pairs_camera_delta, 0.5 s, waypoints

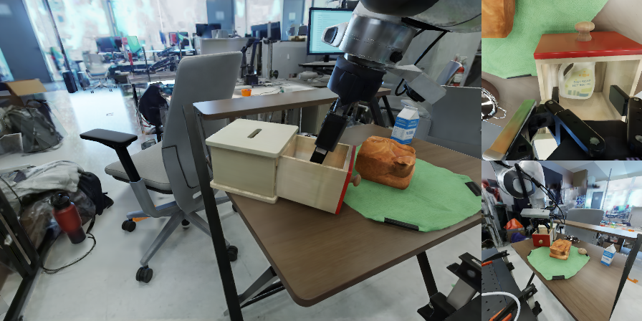R 151 -15 441, -21 81 55, -46 41 -79, 69. Camera 281, -2 -89 -46

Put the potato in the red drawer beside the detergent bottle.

position x=+59 y=-55 z=+17 rotation rx=-3.3 ry=+14.2 rz=+5.0 grip=+10
